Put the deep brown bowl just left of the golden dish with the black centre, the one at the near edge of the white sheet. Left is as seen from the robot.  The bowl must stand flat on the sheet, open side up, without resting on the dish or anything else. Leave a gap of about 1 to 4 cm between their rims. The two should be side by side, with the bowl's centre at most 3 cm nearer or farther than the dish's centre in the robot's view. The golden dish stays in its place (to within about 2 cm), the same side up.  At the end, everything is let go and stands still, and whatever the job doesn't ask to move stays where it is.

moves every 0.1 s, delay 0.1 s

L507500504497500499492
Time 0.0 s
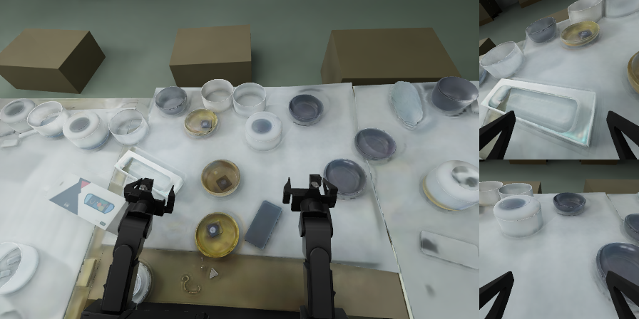C559 R541664330506535593600498494099e546676213 L422669333503540592595528485099e398674219

L514500507493500498492
L528495515491502496485
L539493521489503494485
L532495517493502495485
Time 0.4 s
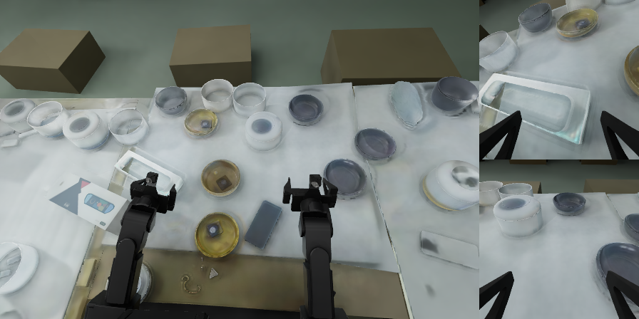C559 R541664330506535593600498494099e546676213 L429669336503554584595524482077e402675226

L531499516492502495485
L533507514486502495485
L533501517491502495485
L534498519492502495485
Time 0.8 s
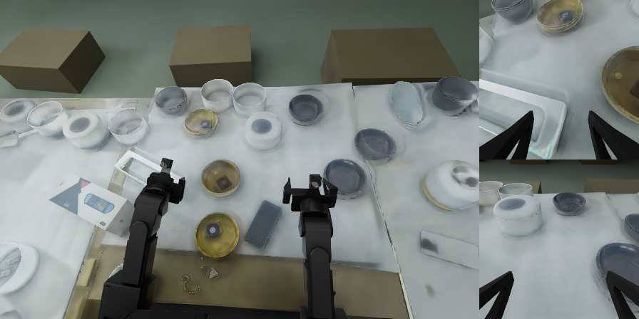C559 R541664330506535593600498494099e546676213 L439668341506564577596516478053e410675239

L532505516487502495489
L532504516489502495500
L529501515493502496500
L524507510492502497500
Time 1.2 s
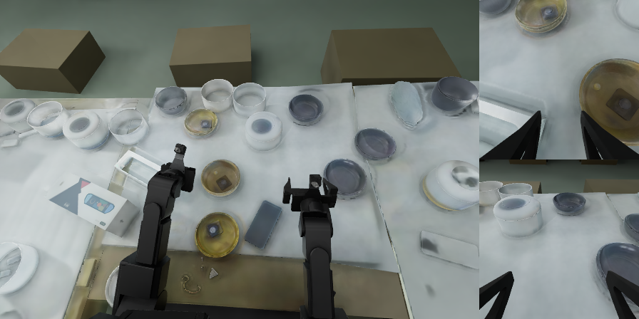C559 R541664330506535593600498494099e546676213 L447670345509573567597509476042e417673248

L522508509492502497500e505493520
L521504509494502497500e501492520
L516503508496502500500
L508503506497501500500
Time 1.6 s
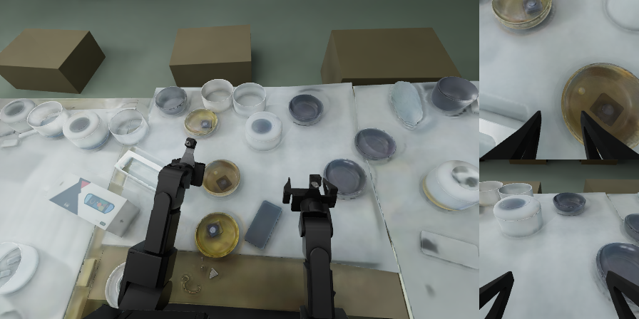C559 R541664330506535593600498494099e546676213 L454671348513579560597504475042e420671255

L508505504497501499500
L511504504497501498500e496495510
L513504504496501498500e496494512
L509504505497503501500
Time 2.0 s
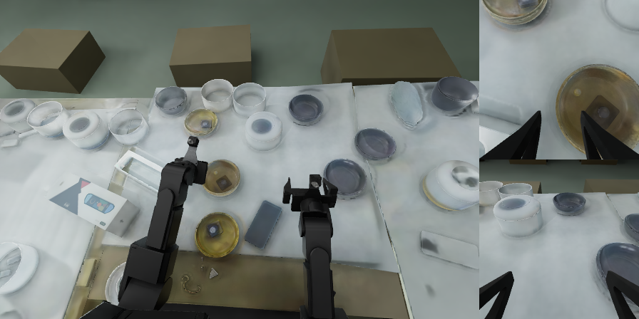C559 R541664330506535593600498494099e546676213 L458673348514582556597501474042e420670257

L502505506
L500504504
L500502502
L500500502
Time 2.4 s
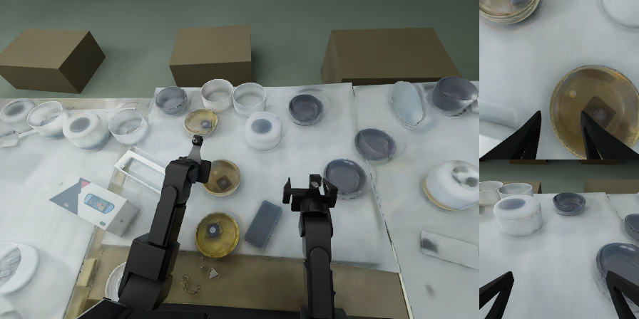C559 R541664330506535593600498494099e546676213 L458674349515583554597500474042e420669259

L501500502
L501500502
L501500502
hold
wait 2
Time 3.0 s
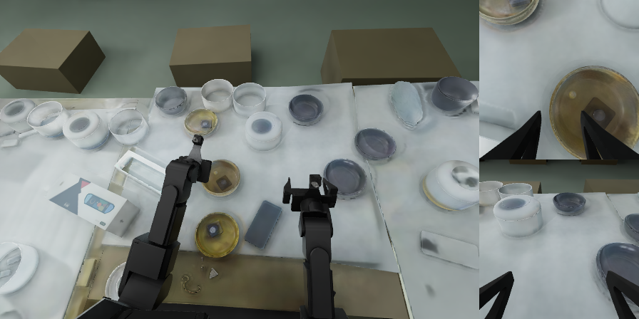C559 R541664330506535593600498494099e546676213 L459674350515583554596500473042e419669260

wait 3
L497504507
L494508513
L493517510
L494522504
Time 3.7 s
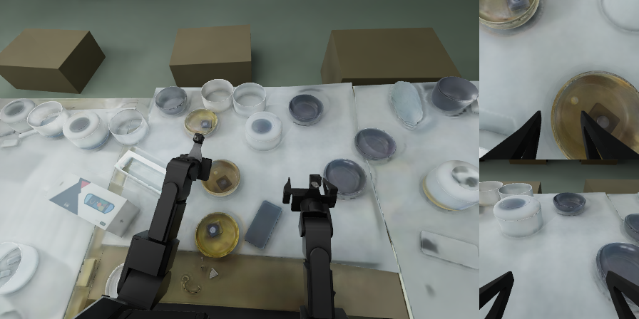C559 R541664330506535593600498494099e546676213 L458676354515582556596501472042e418668261

L497524499497499500500e492500497
L497522497497499500500e491500497
L496519497
L500513496
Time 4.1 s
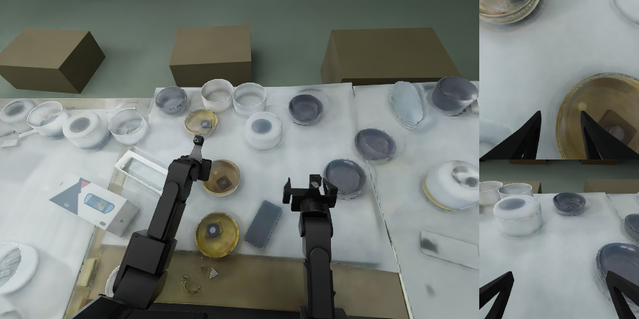C559 R541664330506535593600498494099e546676213 L457682355514582555596501473042e416668262

L502512495
L501513495
L501514495
L501515494
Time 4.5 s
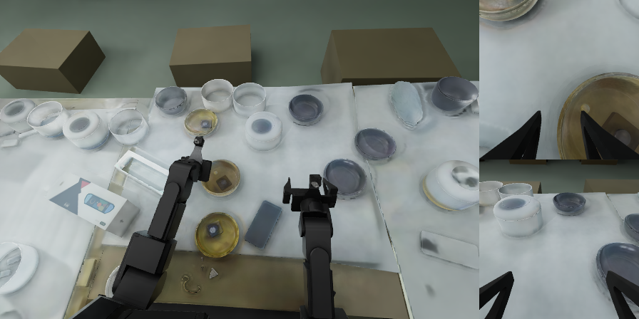C559 R541664330506535593600498494099e546676213 L457684355514582555596501473042e415668261

L501515494e495501496
L501513494e494500497
L498509495
L499506496
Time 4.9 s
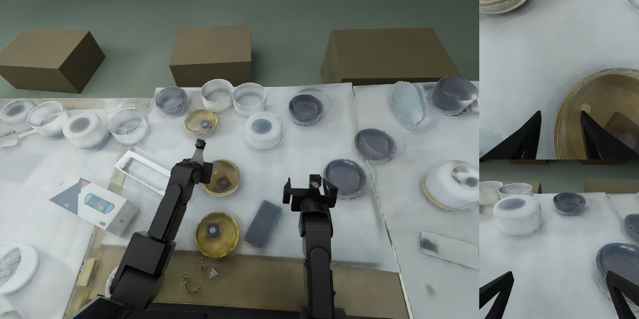C559 R541664330506535593600498494099e546676213 L457687355515582555596501473042e414668261

L501505496
L501505496
L501505496
L501504496
L501503497
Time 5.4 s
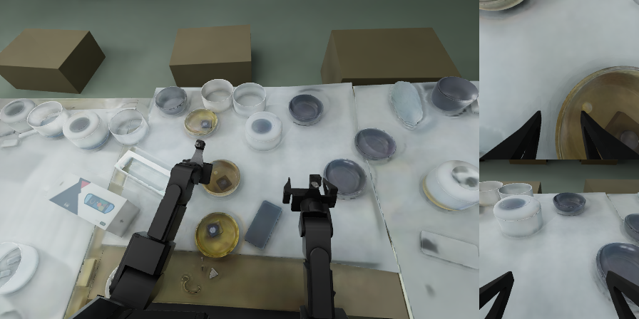C559 R541664330506535593600498494099e546676213 L457688354514583554596501473042e414668261

hold
hold
hold
L501499500500500500492
L501499500500500500492
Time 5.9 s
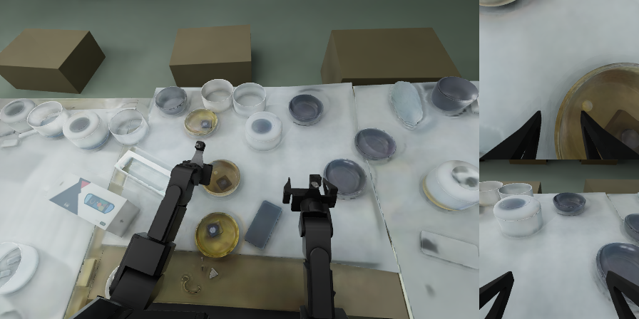C559 R541664330506535593600498494099e546676213 L457688354514583554596501473038e414668260

L501499500500500500485
L501499500500500500485
L501499501500500500485
L501499501500500500488
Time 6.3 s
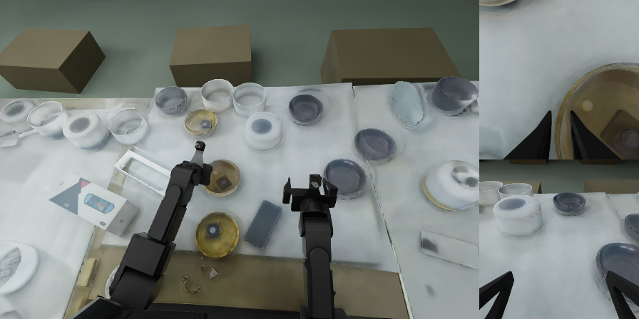C559 R541664330506535593600498494099e546676213 L457688354514583554596501473015e414668260

L500500501500500500490
L500500501500500500493
L500500501500500500495
L500499501500500500495
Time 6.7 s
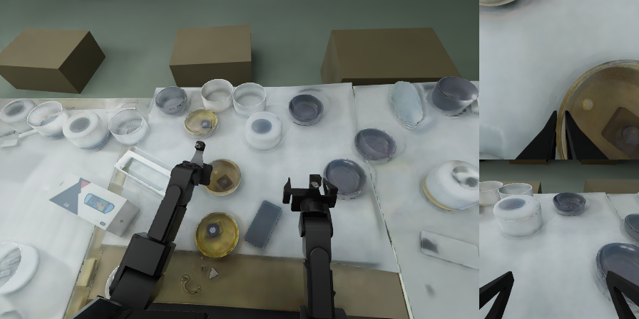C559 R541664330506535593600498494099e546676213 L457688354514583554596501473009e414668260

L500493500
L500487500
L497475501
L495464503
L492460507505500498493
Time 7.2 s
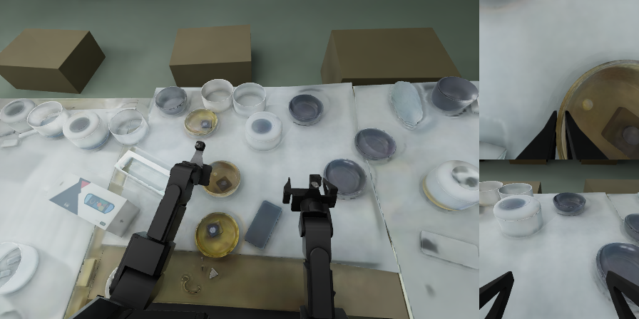C559 R541664330506535593600498494099e546676213 L457685352514586549596501473009e414668261

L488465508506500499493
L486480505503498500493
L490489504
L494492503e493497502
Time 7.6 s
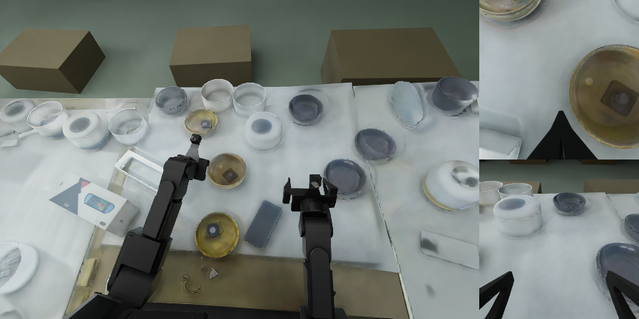C559 R541664330506535593600498494099e546676213 L455678353514584552596501472000e413666263

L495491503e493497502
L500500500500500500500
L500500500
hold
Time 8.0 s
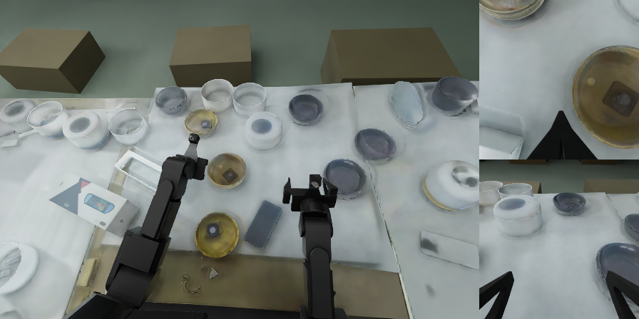C559 R541664330506535593600498494099e546676213 L454678353514584552596500474000e412666263

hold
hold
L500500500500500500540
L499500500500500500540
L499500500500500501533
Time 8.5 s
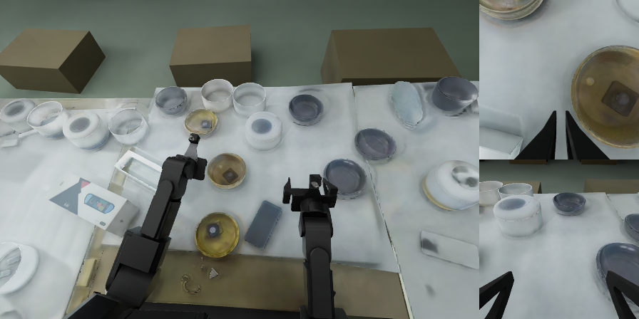C559 R541664330506535593600498494099e546676213 L455678353515584551596499473030e412666263

L499500500500499501512
hold
hold
hold
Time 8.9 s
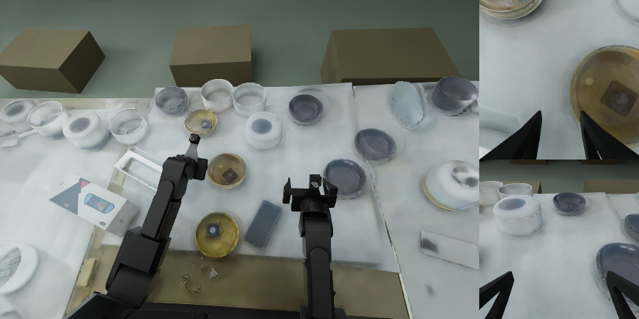C559 R541664330506535593600498494099e546676213 L455678353515584551596499474041e412666264

hold
L503500505
L508500509
L517504516501500499500
L522508518
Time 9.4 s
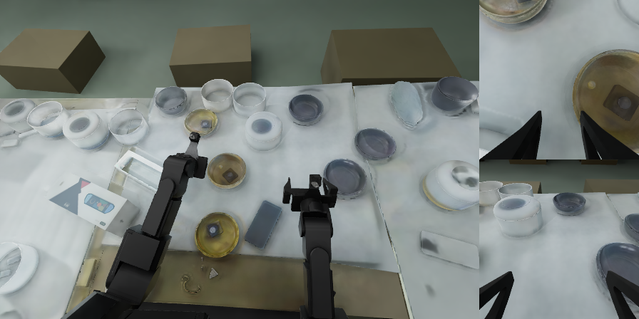C559 R541664330506535593600498494099e546676213 L455678357513583554597501475041e413665265

L523510511
L516513506499501500500
L509515503e501498503
L508517500e500499501
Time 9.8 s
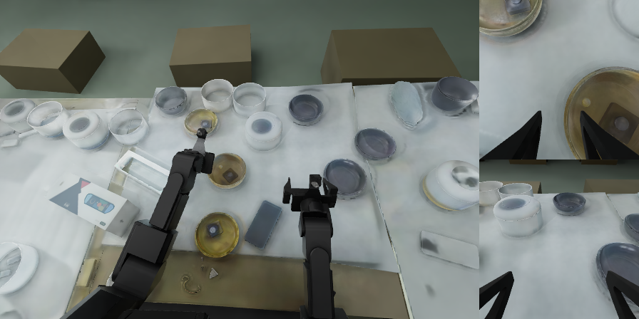C559 R541664330506535593600498494099e546676213 L460682360513583555597501475041e416664268

L507514500
L501511501
L502509500
L503509499
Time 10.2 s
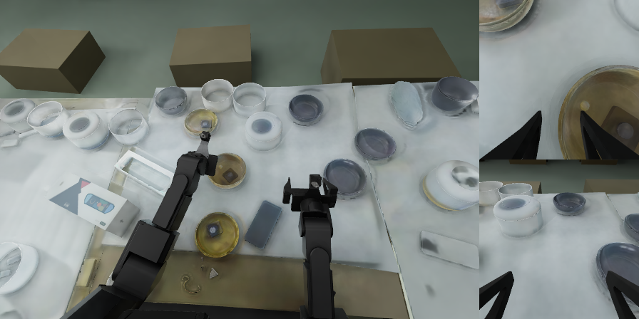C559 R541664330506535593600498494099e546676213 L461685361514583554597501474041e416664269

L503510499
L503512498
L503511498
L504508497
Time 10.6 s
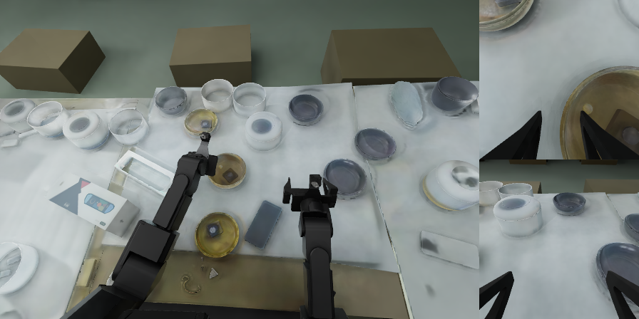C559 R541664330506535593600498494099e546676213 L461687361513583555597502474041e416664269

L504506497
L504505497e498500500
L504505497e498500500
L501505498
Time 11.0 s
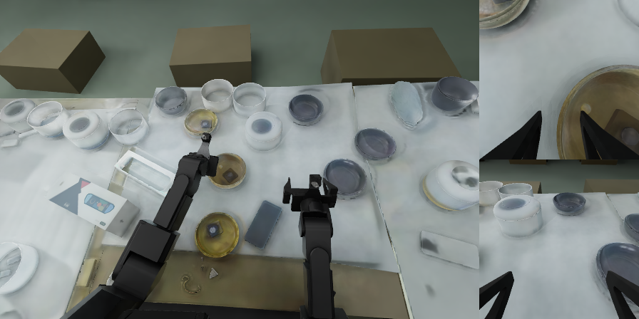C559 R541664330506535593600498494099e546676213 L462688361514583554596501473041e416664269

L498504499
L499502499
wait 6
L500501500500500500491
L500501500500500500491
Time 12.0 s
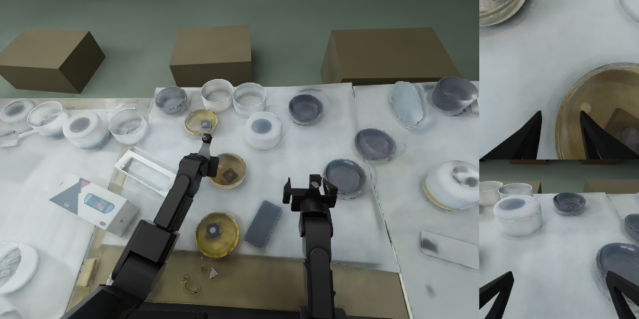C559 R541664330506535593600498494099e546676213 L462688361514583554596501474037e416664269

L500501499500500500482
L500501499500500500482
L500501499500500500484
L500500500500500500489
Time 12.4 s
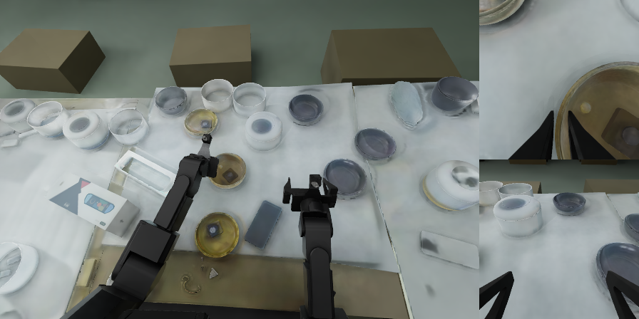C559 R541664330506535593600498494099e546676213 L462688360514583554597501474010e416664268

L501499500501500500491
L501499501501500500492
L500500500500500500495
L500499500500500500495
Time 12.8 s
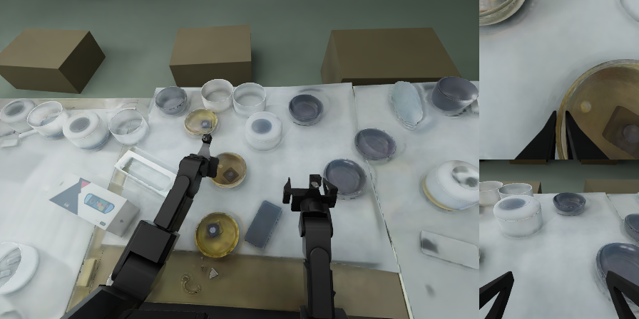C559 R541664330506535593600498494099e546676213 L462688361514583554597501474009e416664268

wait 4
L500493500
L500486500
L497474502
L495463504
L491461508504500499492
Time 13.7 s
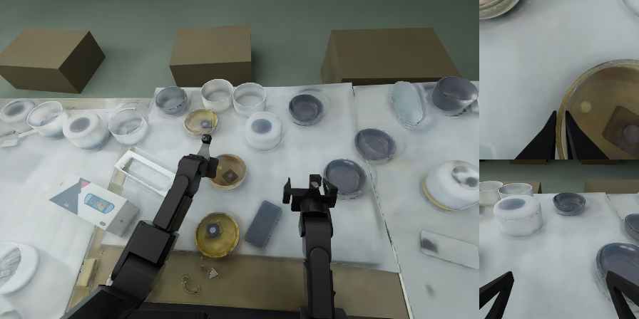C559 R541664330506535593600498494099e546676213 L461685358513586550596501474009e415663269

L491464510505500499492
L492477508503500499492
L496486506503499498492
L498489505502499498492
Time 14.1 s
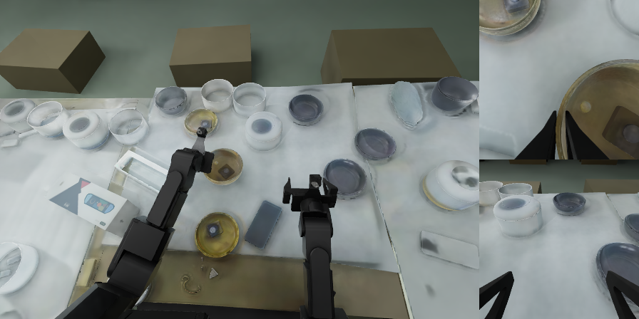C559 R541664330506535593600498494099e546676213 L459679359514585552596501473009e413662270

L498490505
L499490505
L498490505
L500490504
L500493503
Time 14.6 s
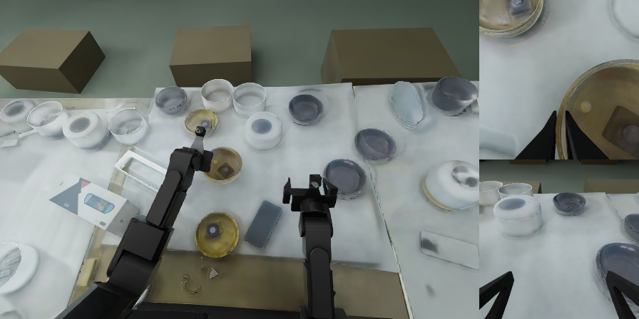C559 R541664330506535593600498494099e546676213 L458677360514584553596500473009e413662271

L500497501
hold
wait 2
L495500492500499500492
L490500485500498500492
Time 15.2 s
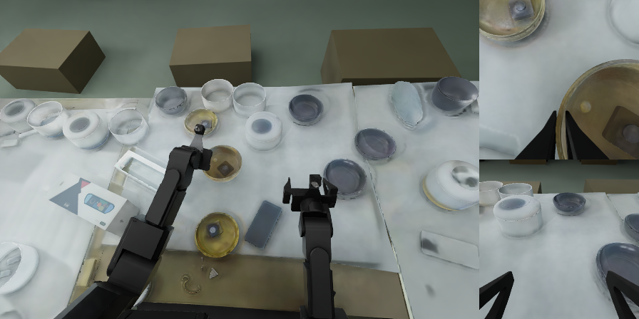C559 R541664330506535593600498494099e546676213 L458675360515583553596500474009e412662269

L482502475501496501492
L476507467499495501492
L478505468500496501492
L479500471501496501492
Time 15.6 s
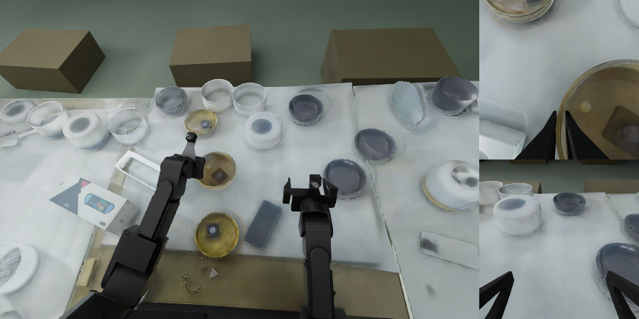C559 R541664330506535593600498494099e546676213 L451676350512584554598500479009e407666262

L479499470501496500492e479506475
L477501468501496500492e477505473
L477503466500497502492
L482503465499497501492
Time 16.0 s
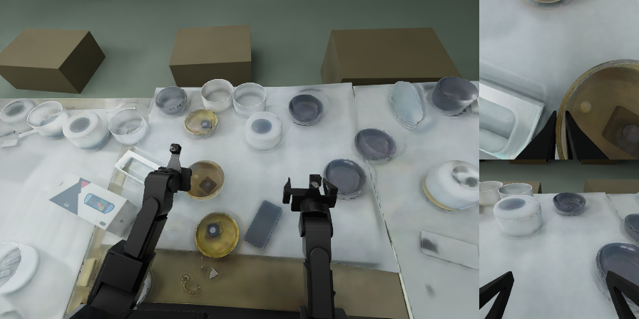C559 R541664330506535593600498494099e546676213 L442675339508583555599500485009e400668252

L481501466500496501492
L475500468501495501492
L476501467500496501492e477499469
L478501466500496501492e476497470
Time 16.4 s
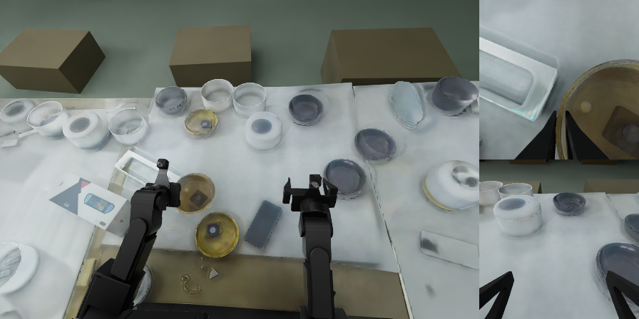C559 R541664330506535593600498494099e546676213 L433675327505583556600499492009e394669241

L479500467500497501492
L482502465499497500492
L479502466499496500492
L477503466500496501492
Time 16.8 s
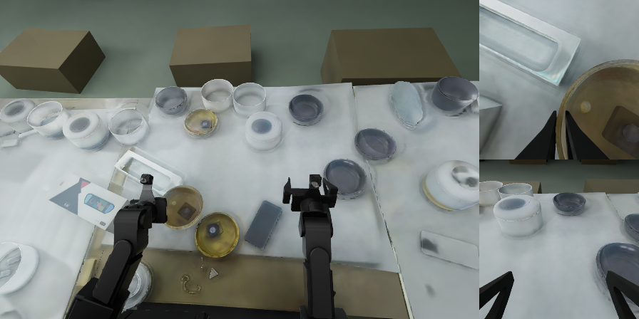C559 R541664330506535593600498494099e546676213 L425675315502583556600500497009e385668229

L477504466500496501492e477489465
L479506466499496501492e477487466
L487503479
L495512487
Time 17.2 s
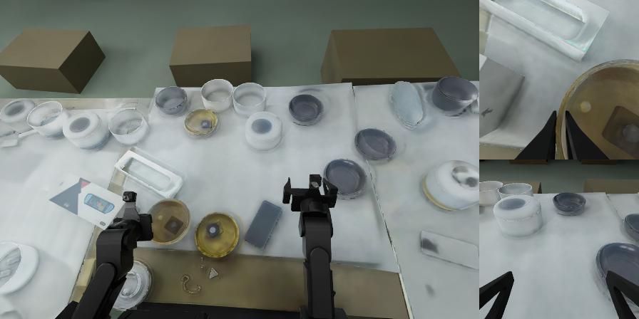C559 R541664330506535593600498494099e546676213 L416676304498583556600501503009e379665217

L496518491
L492525485497499500492
L492524487496499501492e491492485
L491521491497499502492e490492491
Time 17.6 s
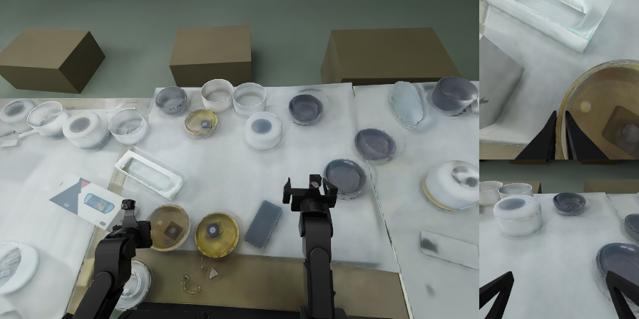C559 R541664330506535593600498494099e546676213 L415680301499582558600499503009e377663212

L495516493497500502492
L500518491495500501492
L501518494496501500492
L501519494497501500492
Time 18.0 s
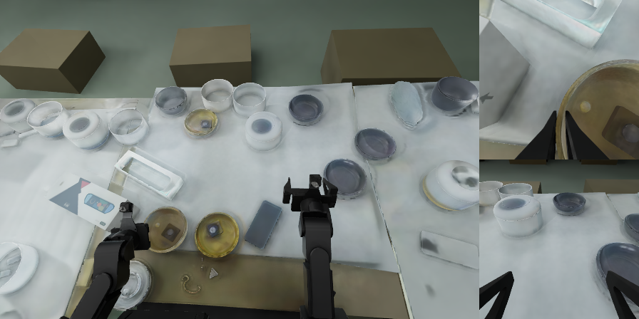C559 R541664330506535593600498494099e546676213 L414682301498581558600500504009e375662210

L500519493497500501492
L500519493496500501492
L501517495497500501492
L502514495497500500492
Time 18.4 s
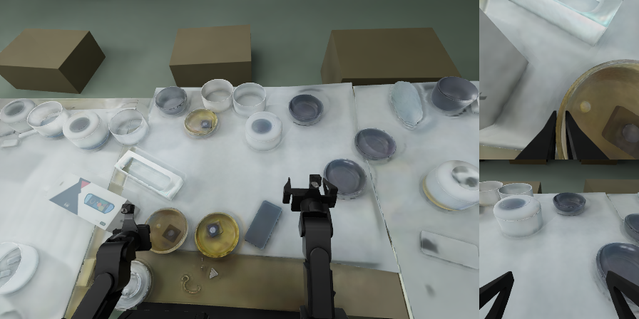C559 R541664330506535593600498494099e546676213 L413685301498581558600500504009e375662209

L503512493496501500492e498499499
L503511493497501500492
L503510494
L501510494497500501492
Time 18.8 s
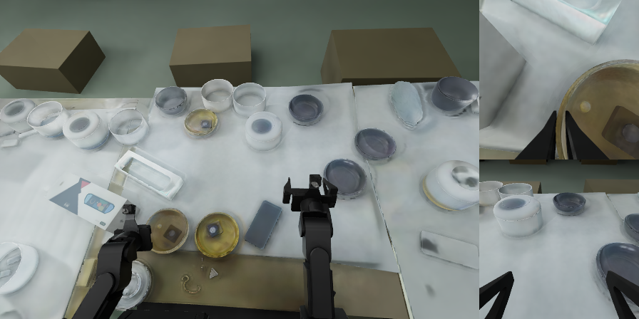C559 R541664330506535593600498494099e546676213 L414686301499582558600500503009e375662209

L500508496
L500504498
hold
hold
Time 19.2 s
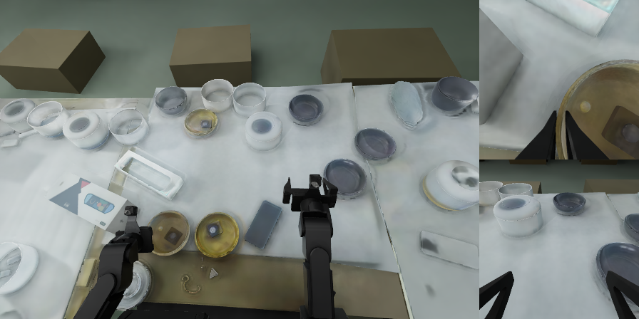C559 R541664330506535593600498494099e546676213 L414688300498583556600500503009e375662209

hold
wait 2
L500500500500500500528
L500500500500500500528
L500500500500500500522
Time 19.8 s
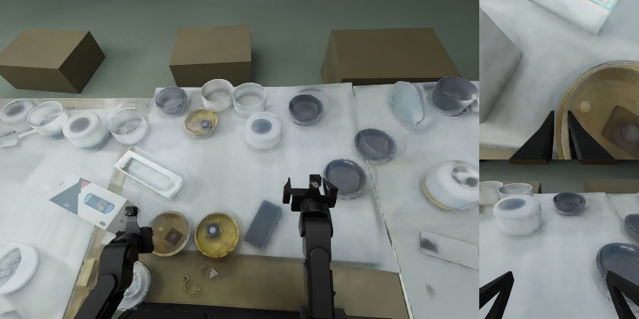C559 R541664330506535593600498494099e546676213 L414688300498583556600500503032e375662209

hold
hold
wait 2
L500494500
L500488500
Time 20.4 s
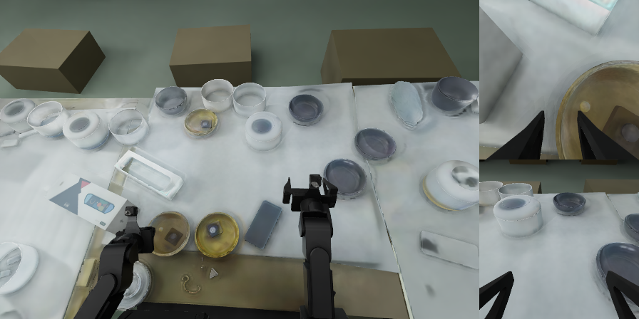C559 R541664330506535593600498494099e546676213 L414688299498584555600500504035e375662209

L501474502
L502462503
L502454505505501499500
L502453503505501500500
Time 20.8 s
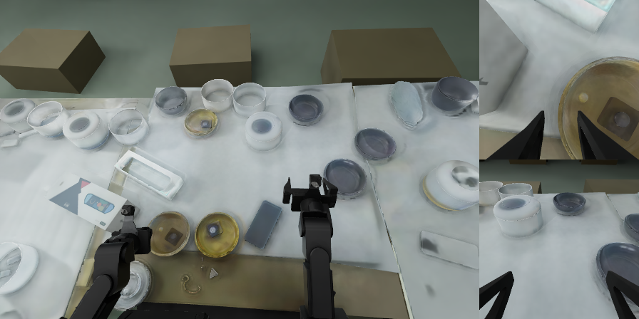C559 R541664330506535593600498494099e546676213 L414680297498586552600500503035e373661212

L501461503505501500500e487492518
L501467504505501499500e487491517
L502481502503502500500
L505489503503501499500
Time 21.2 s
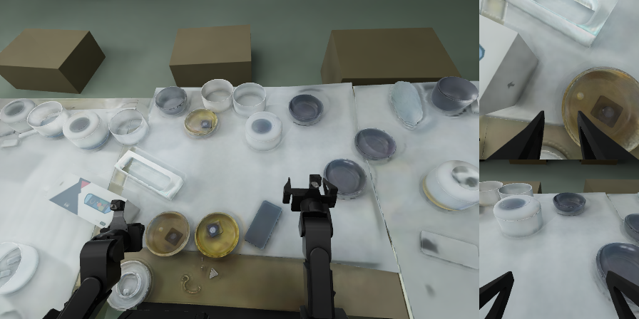C559 R541664330506535593600498494099e546676213 L413670297497584554600502504035e370658216

L505494502
L504493503
L504493503502501498500
L504493503502501498500
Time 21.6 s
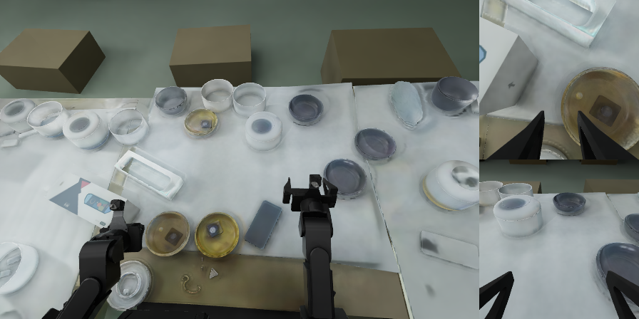C559 R541664330506535593600498494099e546676213 L413670297497584554600502504035e370658216

L503495502
L501497501
hold
hold
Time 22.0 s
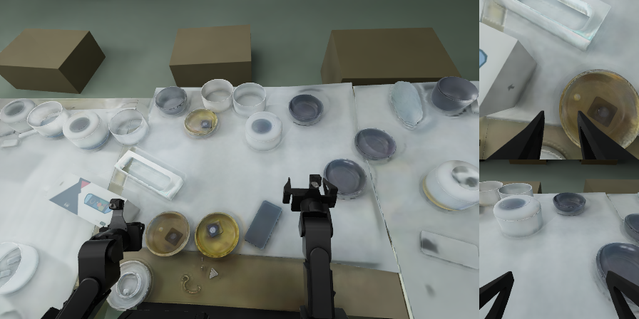C559 R541664330506535593600498494099e546676213 L414669297498584555600501503035e370658217

hold
hold
hold
hold
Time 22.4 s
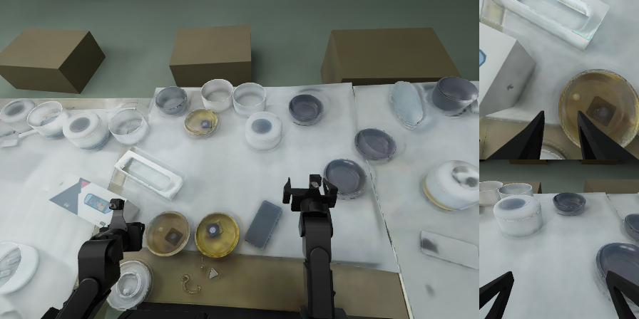C559 R541664330506535593600498494099e546676213 L414669297498584555600500503035e370658217

hold
hold
hold
hold
